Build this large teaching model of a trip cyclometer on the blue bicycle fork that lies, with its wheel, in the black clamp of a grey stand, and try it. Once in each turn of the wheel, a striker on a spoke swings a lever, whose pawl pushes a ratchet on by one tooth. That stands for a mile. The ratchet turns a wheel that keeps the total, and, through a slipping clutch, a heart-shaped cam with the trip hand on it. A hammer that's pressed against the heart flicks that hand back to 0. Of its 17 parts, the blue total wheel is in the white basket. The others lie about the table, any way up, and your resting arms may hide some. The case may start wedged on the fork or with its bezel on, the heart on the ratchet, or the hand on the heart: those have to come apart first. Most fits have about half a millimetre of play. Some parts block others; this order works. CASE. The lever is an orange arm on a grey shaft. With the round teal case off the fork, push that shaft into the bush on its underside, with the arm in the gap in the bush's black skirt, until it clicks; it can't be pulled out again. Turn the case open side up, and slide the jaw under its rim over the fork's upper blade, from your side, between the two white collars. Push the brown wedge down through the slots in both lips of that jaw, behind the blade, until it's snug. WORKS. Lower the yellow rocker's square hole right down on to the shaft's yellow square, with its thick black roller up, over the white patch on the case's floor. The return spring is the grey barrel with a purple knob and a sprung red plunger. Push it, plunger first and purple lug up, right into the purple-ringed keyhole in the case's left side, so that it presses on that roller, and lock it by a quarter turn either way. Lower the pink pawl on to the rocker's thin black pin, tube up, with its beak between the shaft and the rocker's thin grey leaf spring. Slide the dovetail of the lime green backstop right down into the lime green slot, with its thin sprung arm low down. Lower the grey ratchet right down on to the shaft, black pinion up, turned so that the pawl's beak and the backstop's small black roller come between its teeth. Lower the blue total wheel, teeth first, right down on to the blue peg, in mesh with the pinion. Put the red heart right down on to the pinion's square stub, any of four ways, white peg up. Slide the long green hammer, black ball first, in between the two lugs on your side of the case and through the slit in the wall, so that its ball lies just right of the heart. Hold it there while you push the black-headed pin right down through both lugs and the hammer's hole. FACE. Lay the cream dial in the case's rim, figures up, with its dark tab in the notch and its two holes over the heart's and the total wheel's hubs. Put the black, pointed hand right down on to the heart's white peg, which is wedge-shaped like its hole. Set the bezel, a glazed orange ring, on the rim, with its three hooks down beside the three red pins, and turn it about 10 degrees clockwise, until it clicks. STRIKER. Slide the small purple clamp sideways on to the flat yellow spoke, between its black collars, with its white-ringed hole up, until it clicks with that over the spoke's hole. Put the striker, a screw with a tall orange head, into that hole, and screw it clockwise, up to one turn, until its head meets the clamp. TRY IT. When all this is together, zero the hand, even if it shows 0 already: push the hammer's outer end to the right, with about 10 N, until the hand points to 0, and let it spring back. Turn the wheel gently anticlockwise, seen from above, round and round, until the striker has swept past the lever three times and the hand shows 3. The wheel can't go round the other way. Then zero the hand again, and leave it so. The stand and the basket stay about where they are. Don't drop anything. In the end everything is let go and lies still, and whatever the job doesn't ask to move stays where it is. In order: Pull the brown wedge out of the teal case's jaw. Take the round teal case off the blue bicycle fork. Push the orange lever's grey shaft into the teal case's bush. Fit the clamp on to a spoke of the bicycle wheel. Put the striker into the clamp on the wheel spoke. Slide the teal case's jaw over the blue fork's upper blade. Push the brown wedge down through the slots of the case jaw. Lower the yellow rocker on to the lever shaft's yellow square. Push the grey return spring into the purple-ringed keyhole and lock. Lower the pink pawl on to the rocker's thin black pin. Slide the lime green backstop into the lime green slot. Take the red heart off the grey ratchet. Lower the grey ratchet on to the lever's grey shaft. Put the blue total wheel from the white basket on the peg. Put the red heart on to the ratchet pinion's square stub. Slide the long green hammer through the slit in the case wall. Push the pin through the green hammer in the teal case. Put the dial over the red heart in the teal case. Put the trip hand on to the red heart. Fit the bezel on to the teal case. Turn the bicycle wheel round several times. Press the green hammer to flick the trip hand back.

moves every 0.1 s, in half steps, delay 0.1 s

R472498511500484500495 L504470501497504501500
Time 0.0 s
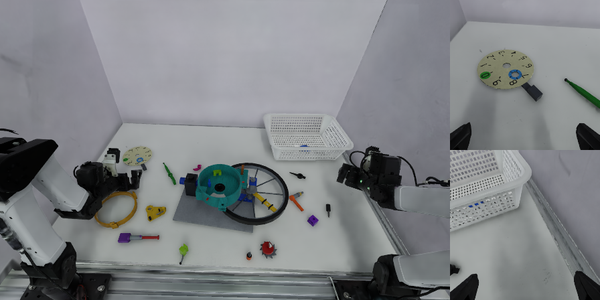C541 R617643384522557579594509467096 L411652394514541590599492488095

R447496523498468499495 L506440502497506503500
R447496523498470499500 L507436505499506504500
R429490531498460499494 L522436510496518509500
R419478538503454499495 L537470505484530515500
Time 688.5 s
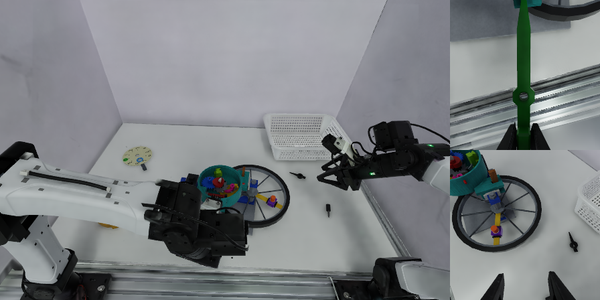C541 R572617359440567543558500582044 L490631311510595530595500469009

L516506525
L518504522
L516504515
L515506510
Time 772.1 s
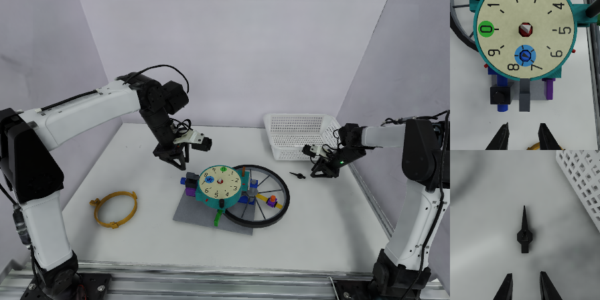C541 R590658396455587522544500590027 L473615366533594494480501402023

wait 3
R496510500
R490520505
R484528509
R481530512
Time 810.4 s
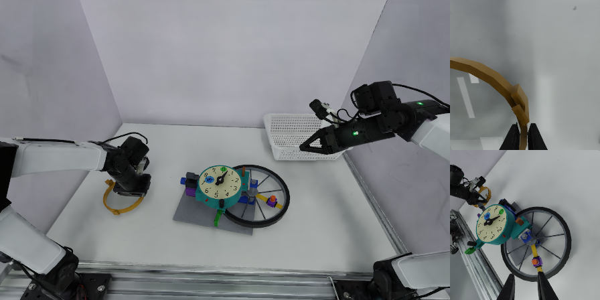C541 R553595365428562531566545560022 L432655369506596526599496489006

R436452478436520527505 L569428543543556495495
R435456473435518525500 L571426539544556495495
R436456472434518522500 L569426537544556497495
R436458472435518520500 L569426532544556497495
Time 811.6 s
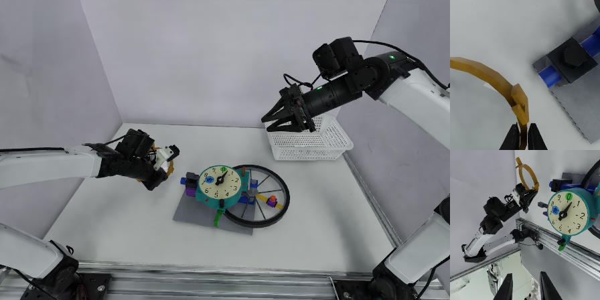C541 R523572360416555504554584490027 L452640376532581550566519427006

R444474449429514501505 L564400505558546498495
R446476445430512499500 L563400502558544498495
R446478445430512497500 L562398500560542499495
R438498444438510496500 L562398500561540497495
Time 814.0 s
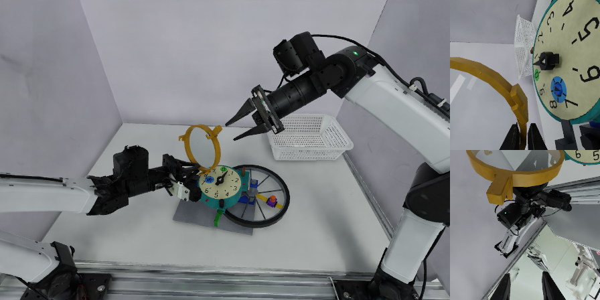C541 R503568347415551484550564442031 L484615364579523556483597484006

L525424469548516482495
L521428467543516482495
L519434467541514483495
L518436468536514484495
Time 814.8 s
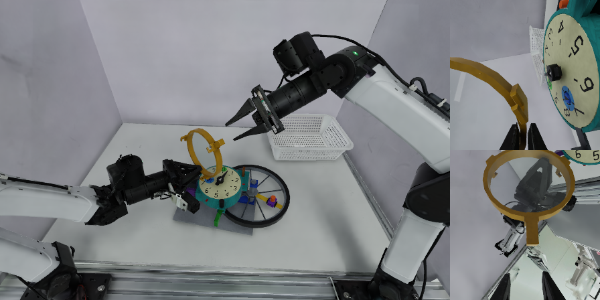C541 R503568347415551484550564442031 L486612359584510553483598510006

L514450486513506483495
L514452486510506485495
L511454487510506485495
L507464492507504488495
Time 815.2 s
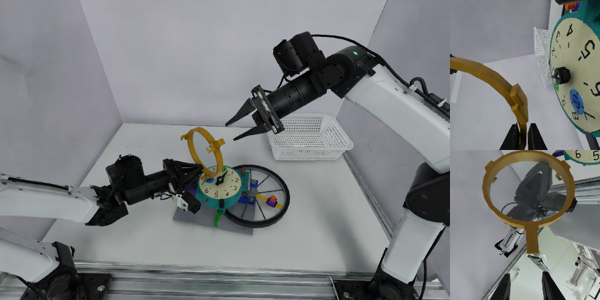C541 R503568347415551484550564442031 L487610358585506552485598513006

L503470497505502491495
L503480499502500494495
L502488501
L502490501
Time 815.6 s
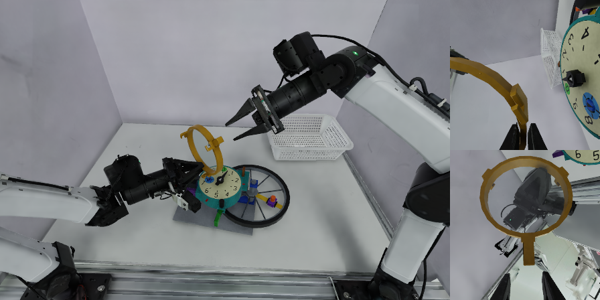C541 R503568347415551484550564442031 L487607357586502551489598516006

L499490502
L499490504
L499490504
L499492502
L499494502
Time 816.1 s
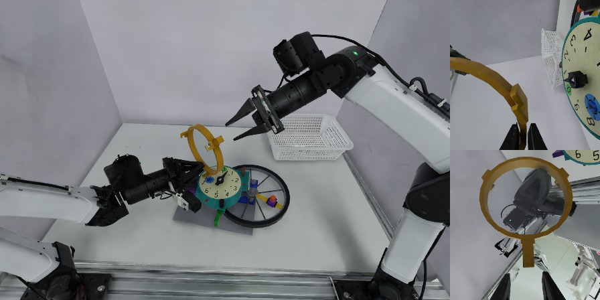C541 R503568347415551484550564442031 L488606357586501550489598516006

hold
L499504502
L499506502
L499506502
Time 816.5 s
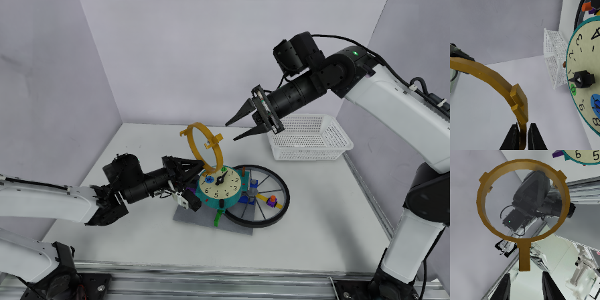C541 R503568347415551484550564442031 L488605357586500550490598516006

L499506502
L499506502
L499504502
hold
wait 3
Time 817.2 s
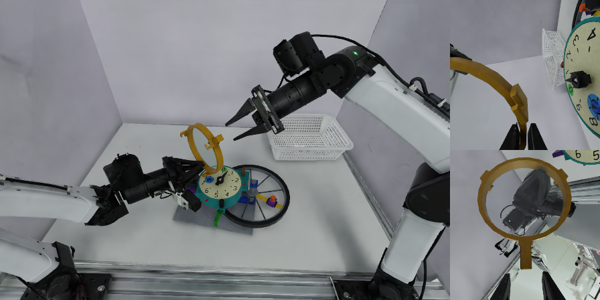C541 R503568347415551484550564442031 L488606357586501550490598516006

hold
R493502497
R484506496
R476510495502498501500
R470514495
R473512498
R477512504
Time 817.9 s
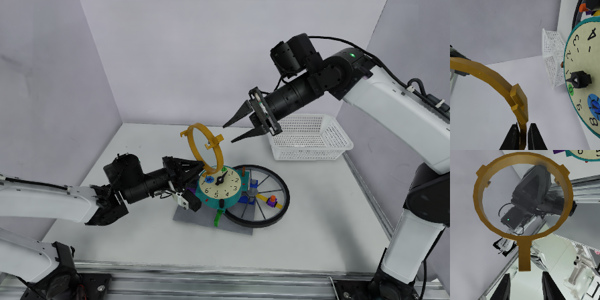C541 R501569346416551482551565443031 L488606357586501550490598516006

R483510511
R485512511
R483514511501506498500
R479518509499506497500
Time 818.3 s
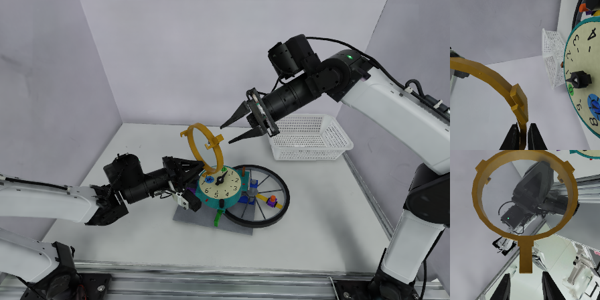C541 R500569345415550482551566444031 L488606357586501550490598516006

R479518509501506498500
R479514509501506498500
R479514509501506498500
R479512509501506498500
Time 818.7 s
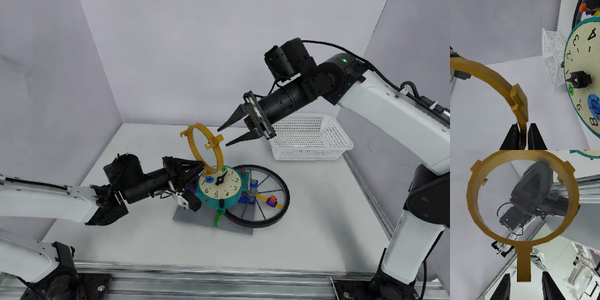C541 R499570345415550482551565444031 L488606357586501550490598516006

R479514509501506498500
R479518511501506496500
R479520511500506496500
R478520513500506496500
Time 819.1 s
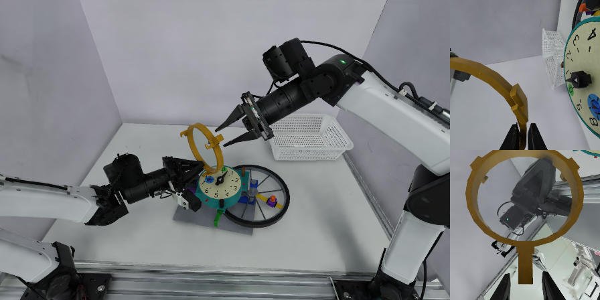C541 R498570344415550482551566444031 L488606357586501550490598516006

R478520513499506497500
R482520514499506497500
R482520514499506497500
R484520515500506496500
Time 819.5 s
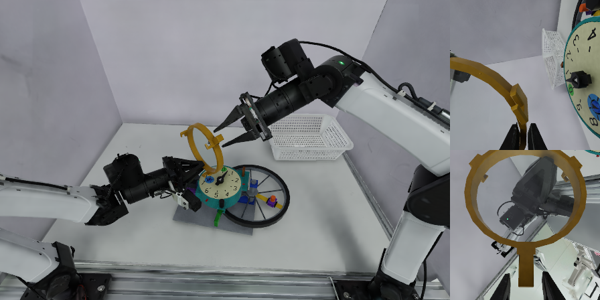C541 R497571344415550482550566444031 L488606357586501550490598516006

R484516513500506496500
R486516514500506496500
R487516512
R489512511
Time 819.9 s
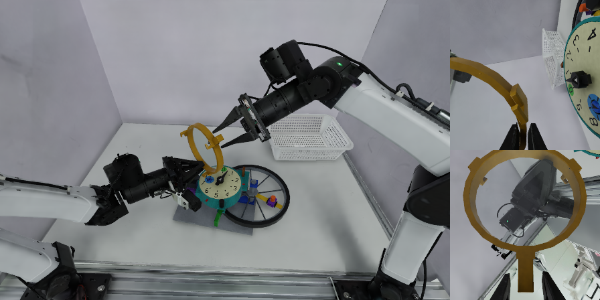C541 R496572345415550483550566444031 L488606357586501550490598516006

R493506508
R497500503
hold
R501494498
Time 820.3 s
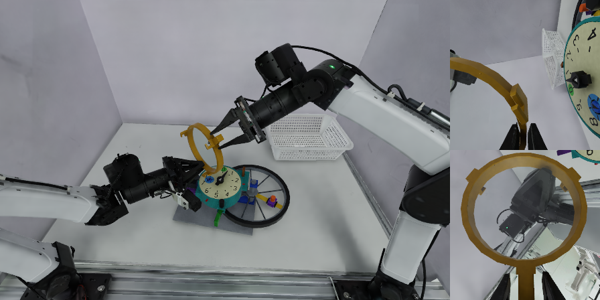C541 R495574346416552484551564442031 L488606357586501550490598516006

R501492498
R501492498
R501492498
R501494498
R501496498
hold
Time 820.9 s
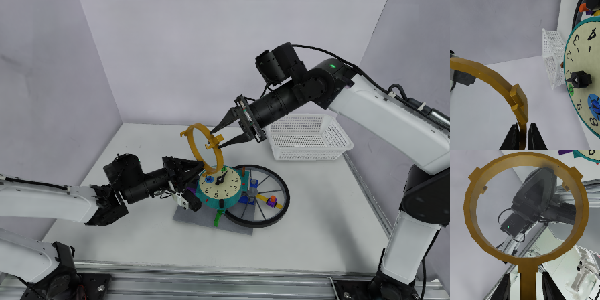C541 R495573346416551484550565443031 L488606357586501550490598516006

hold
R501498498499498502469
R501498498499500502469
R501498498499500502483
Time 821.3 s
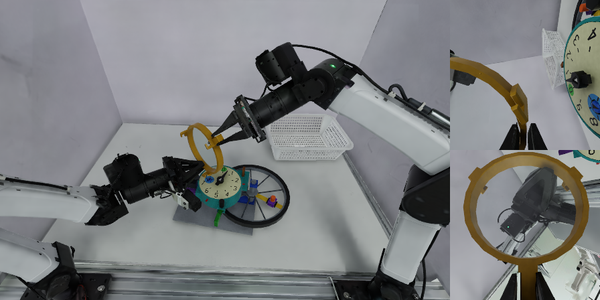C541 R495573346416552484550565443016 L488606357586501551490598516006

R501498498499500502487
R501498498499498502487
R501498498499498502487
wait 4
L501502498500500500514
L500502500500500500514
L500502500500500500512
